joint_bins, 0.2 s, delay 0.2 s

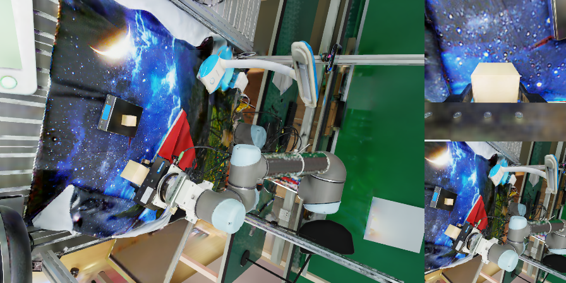R joints 5 -70 91 -111 -91 33, 597 165 43, 0 0 -100, -47 -88 0, 63. Camera 1069 -52 650, -81 10 -58, -59 -17 79

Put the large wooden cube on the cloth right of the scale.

128 127 125 133 128 128 46
